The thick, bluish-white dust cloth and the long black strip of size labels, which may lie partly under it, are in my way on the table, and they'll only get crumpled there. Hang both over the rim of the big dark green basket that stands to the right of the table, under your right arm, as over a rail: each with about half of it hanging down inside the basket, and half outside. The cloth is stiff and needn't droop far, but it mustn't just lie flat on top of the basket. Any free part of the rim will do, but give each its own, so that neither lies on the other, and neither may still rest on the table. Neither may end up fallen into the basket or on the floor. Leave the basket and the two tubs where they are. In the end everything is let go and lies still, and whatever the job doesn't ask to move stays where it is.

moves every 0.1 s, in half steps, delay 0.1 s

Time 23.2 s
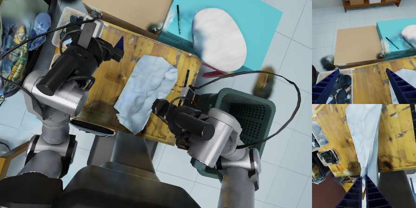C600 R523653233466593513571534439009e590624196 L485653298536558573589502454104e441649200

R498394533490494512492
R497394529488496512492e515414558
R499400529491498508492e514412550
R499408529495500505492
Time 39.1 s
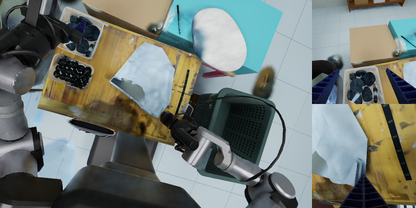C600 R539706218477593527571535439000e610619168 L456653310536558573589502454104e419641204

R500500500
R500500500
hold
hold
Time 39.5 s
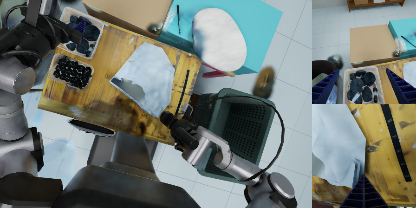C600 R539707218477593527571535439000e610620168 L456653310536558573589502454104e419641204

hold
hold
hold
hold
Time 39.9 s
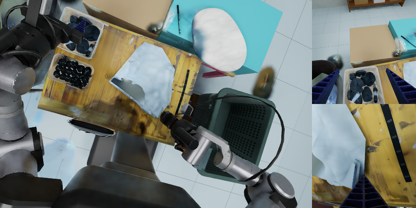C600 R539707218477593527571535439000e610620167 L456653310536558573589502454104e419641204

hold
hold
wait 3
R492488512494516499524
R486476521490530500524
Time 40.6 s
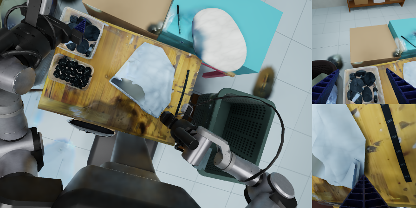C600 R539707218479594525568533434007e609621169 L456653310536558573589502454104e419641204

R477466531490532502511
R481468528490532502500
R479470530490532502491
R481474528488532500493
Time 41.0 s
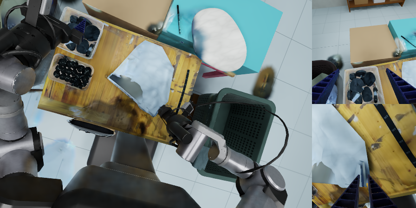C600 R535701223484596522549527417016e603625175 L456653310536558573589502454104e419641204

R481478530488534500500
R482482532490534500500e458526528
R482488532490532500500e455526529
R481492530488534500500
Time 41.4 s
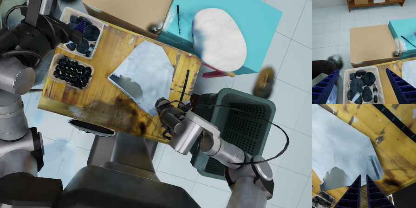C600 R530697230489598516524519405013e594630182 L456653310536558573589502454104e419641204

R481494530488534500505
R480494532488534500505
R481496530488534500506
R481496530488534500500
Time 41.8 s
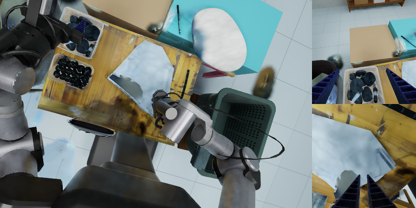C600 R526696236492599510498510400019e586632189 L456653310536558573589502454104e419641204

R481496530488534500505e469492542
R482494532488532500500e472486544
R482496532488532500506
R481496528488534500505
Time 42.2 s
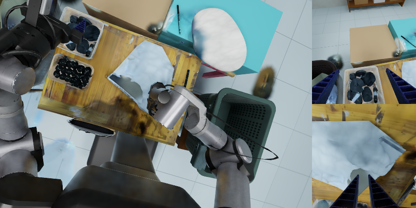C600 R522696243493600503473501404025e578631197 L456653310536558573589502454104e419641204

R481496528488534500506
R479496530486534501500e476472545
R489498518492518500500e499466539
R497498519495514497500
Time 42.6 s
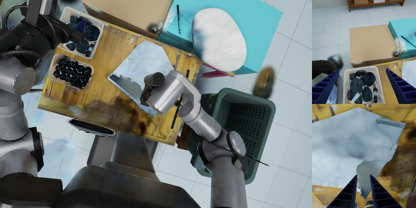C600 R518695247492600497457494410029e573629202 L456653310536558573589502454104e419641204

R493500516492522500500
R487496519492520501500
R494496511496512499500e502474524
R495496507496510499507e507470525
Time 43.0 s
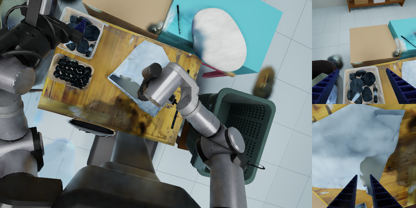C600 R515695250491599493445490417029e571626206 L456653310536558573589502454104e419641204

R500500510498510498507
R496500511496512499500
R492498512496512501500
R492496512496512501500e495478519
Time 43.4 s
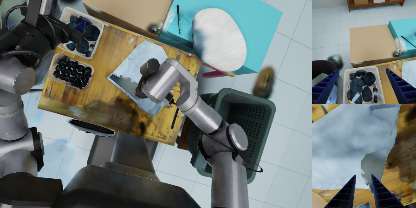C600 R514695252491599491438487422035e570622210 L456653310536558573589502454104e419641204

R493498507496510501500e500476520
R503498507
R504500501
hold
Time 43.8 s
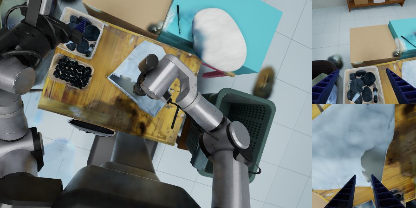C600 R514694253491599490436487424035e570620212 L456653310536558573589502454104e419641204

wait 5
R502506498
R504510497
R503512495
R504514497498500500500
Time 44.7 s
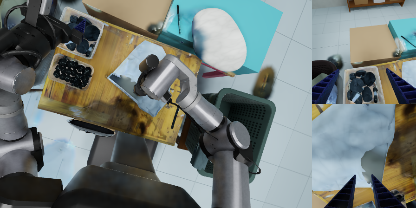C600 R514696253491599490436486425035e570620212 L456653310536558573589502454104e419641204

R503514495e505494503
R501512494e507492503
R506512497500500500500
R501512496
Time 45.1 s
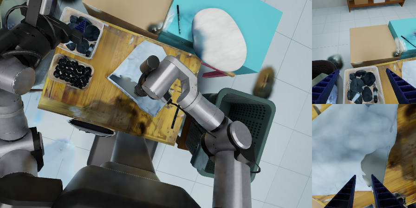C600 R515699252490599489436485425035e571620212 L456653310536558573589502454104e419641204

R503514495498502500500
R503514495
R501514496
R501512496
